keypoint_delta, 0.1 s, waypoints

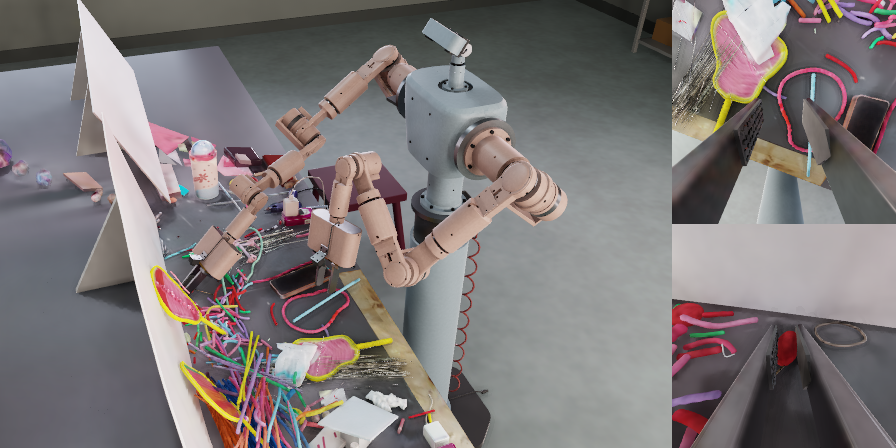R -427 1250 1503, -65 64 -41, -53 0 85, 16. L -27 1123 1368, -15 98 -15, -70 0 71, 38. Camera 1268, 0 56 83, 100 0 0

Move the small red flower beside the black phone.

R500450501497500503503500493 L500502501496499504502500497
